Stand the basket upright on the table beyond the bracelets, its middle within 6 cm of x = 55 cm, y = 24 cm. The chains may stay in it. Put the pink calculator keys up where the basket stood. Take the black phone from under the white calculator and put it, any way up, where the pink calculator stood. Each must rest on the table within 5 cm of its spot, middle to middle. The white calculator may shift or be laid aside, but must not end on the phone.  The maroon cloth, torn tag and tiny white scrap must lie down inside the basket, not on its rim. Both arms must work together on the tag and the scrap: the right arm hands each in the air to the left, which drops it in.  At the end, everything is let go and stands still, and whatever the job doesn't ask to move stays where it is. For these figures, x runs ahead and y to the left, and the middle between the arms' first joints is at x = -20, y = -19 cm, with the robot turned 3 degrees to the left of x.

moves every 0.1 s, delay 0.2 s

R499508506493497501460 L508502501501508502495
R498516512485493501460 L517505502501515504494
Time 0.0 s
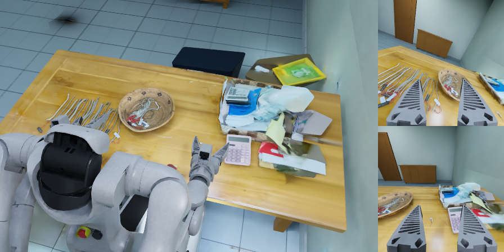C554 R519735410524537590597498475120e459696261 L393735444525536590594468486119e363695284

R497514518484491501460 L524506502501519504489e453517523
R497513521484490501460e568591584 L525505503502520504493e449515527
R498514522487489500460e586567573 L526506502502520506490
R500505517491493500473e593535549 L516503501501512503493
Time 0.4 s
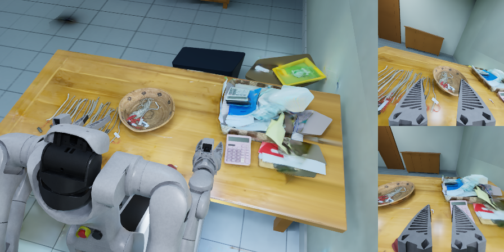C554 R518743412516554582599496483054e469711270 L399737445540537584591473468107e354698288

R506499509493498498489e588511533 L507500501500504500500
R505506509487496499500e612497547 L510502501500508502500
R505514512481493499500e633480561 L518505501501516504493
R508518515476490498500e651456571 L523505502502520505493
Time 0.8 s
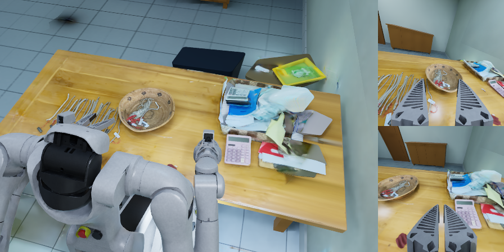C554 R515747418508563577600498492014e497724287 L405739445552538576585478452098e342703298

R514521516471489498500e659429581 L522505503502519505490
R519524517467490497500e655404591 L522505503502519505493
R529528516464493496500e641381600 L521506502502519505489
R542529516463498493500e607390609 L520505503502519505493
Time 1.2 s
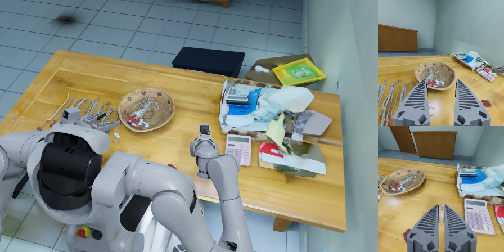C554 R505753423493574567600502507014e525718302 L414741445568541561570485431084e330706313

R554528519464504490500e572404611 L520505503502519506490e472496554
R559523524467509489500e549411610 L521504503502520506493e475494556
R557523527467513489500e533411612 L521504503502520505490
R556525529466516489500e519407617 L519503505503519505493
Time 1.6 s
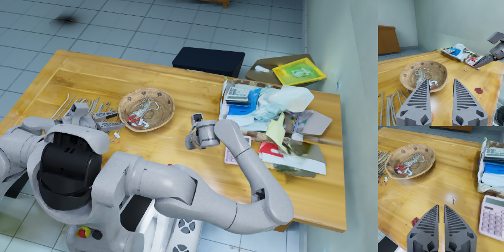C554 R499764425486589544598506519014e547702324 L421744446578545544553490416071e321706330

R557528531464518488507e504411624 L518503506503519506490
R558529533462519486507e487417629 L517504506503519506493
R562518531470517484500e487421608 L508500508503510504500
R567505530479514482500e490424585 L500497508503502502500
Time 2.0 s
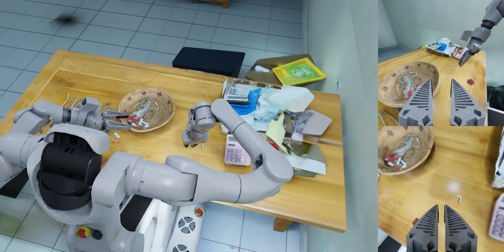C554 R495776428484597518598514513020e551691349 L431747445585550518525494403055e316703352

R566492531488511483500e494432560 L499499502
R553484531495508487500e496445539
R528480530502504493500e498464521 L507504502501508502493
R505487517503501498500 L515506502501516505493
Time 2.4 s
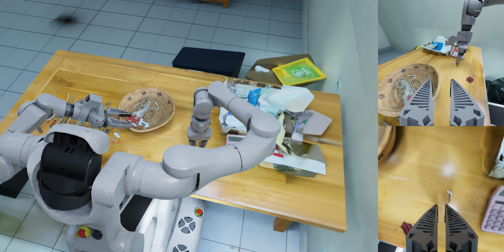C554 R510781431499600498600501501020e549678367 L432746446584551518523496403055e315701362

R499495506 L515502508503517505482
R499498501 L511498512504514504486
Re501484504 L509497510503511503495
Re501480505 L504496508503506502500e500483523
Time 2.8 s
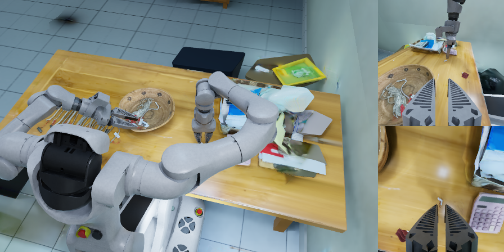C554 R512778435501600500600499500020e548670371 L438750445583555499501497400031e317697375

R499492510 L504497506503505502500e499483519
L504500503501506502500
R501502498 L505498504501505501500
R501503497e500483504 L504498505502505501500
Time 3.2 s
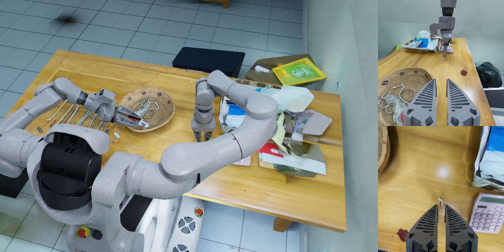C554 R511777436500600501600500500020e549667372 L440750446581558493493499400032e318693384

Re500481505 L505499503501505501500e503487518
R500494508 L506498504501505501500e503485519
L503497507502504501500
R501502498 L502496504
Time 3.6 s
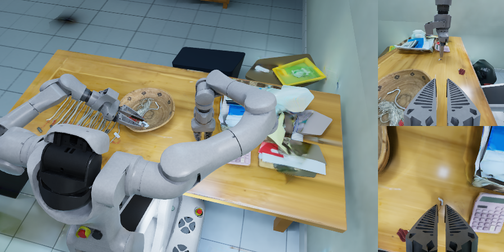C554 R511777436500600500600500500020e548663373 L443751446580559487485499401032e320691390

R502502498e500491502 L501498502
Re500492502
R500498502
hold
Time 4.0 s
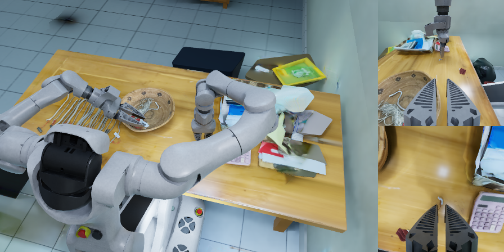C554 R511777435501600500600499500020e548662373 L443750448579560486483500401032e321689393

hold
hold
hold
hold
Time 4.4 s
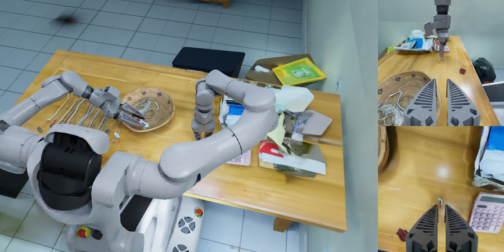C554 R511777435501600500600499500020e548661374 L443750447579560486483500402032e321690393

hold
R500507500
R500513500
R501513498
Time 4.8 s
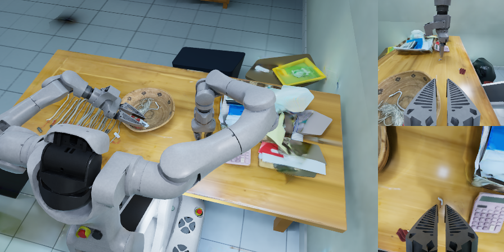C554 R511778435500600500600500500020e548661374 L443751447579560486483500402032e321690394

R501511497
R501511498
R501511498499499500500e498499503
R501507498e498496503
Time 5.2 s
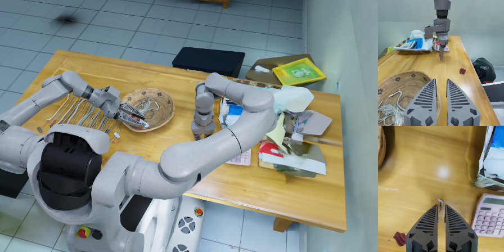C554 R511781436500600501600500500020e548663374 L443751447579560486483500402032e321690394

R502502503
R502503503
R502505501
R501505499
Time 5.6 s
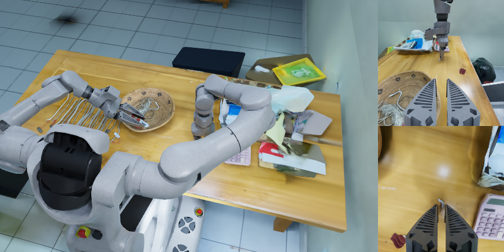C554 R511784435500600500600500501020e547663375 L443751447579560486483500402032e321690394

R501505498
R501505498
R501505498
R501504499
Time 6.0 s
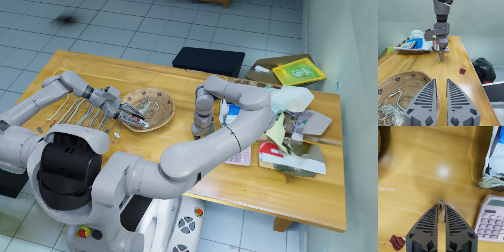C554 R511785435500600500600500501020e547663376 L443751447579560486483500402032e321690394

R502504499
R502503499
R501503498
R501503498
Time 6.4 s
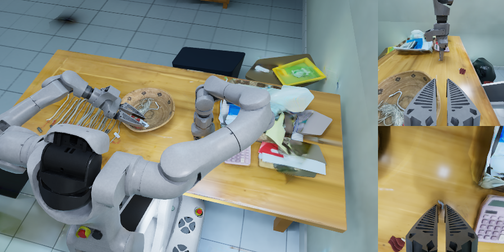C554 R511786436500600500600500501020e547663376 L443751447579560486483500402032e321689394

R501502498
R501502498
R501503498
R501503498
R501502498
R501502498
R501503498
R501503498
R501502498
R501502498
R501502498
R501501498
R501501498
R501501498
R501501498
R501501498
R501501498
R501501498
R501501498
R501501498
R501501498
R501501498
R501501498
R501501498
R501501498
R501501498
R501502498
R501502498500501500495
R501502498500501500495 Le498493502
R502502498500500500495 Le498493502
R501501498500500500495 L499498503
R502501498500500500495
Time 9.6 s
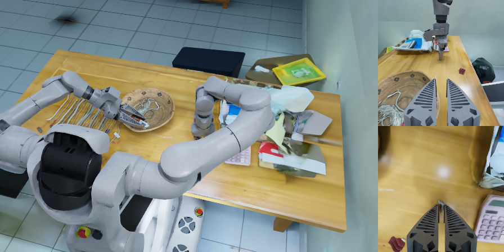C554 R511786436500600500600500500014e547663375 L443751447579560486482500402032e321689394

R502501499500500500495
R501501499500500500495
R501501499500500500495
R501501499500500500495
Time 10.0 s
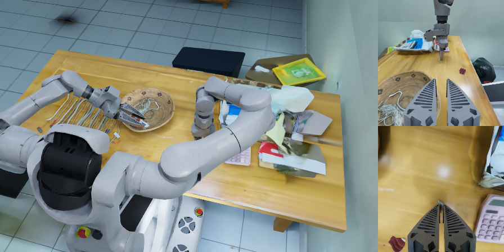C554 R511786435500600500600500500009e547663375 L443750447579560486483500402032e321688394

R498486500501496500509
R495472501502493501500
R495471504503494502500
R490481508506490504500 Le498490503
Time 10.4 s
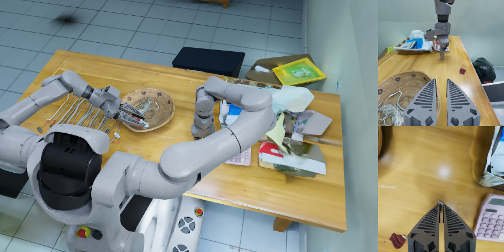C554 R510783434499600500600501503009e548663374 L443750447579560486483500402032e321688394

R484488507508485506500 Le498489504
R480490504508483506500 L497499503
R480491503507483506500
R480492502507482507500 L500501498
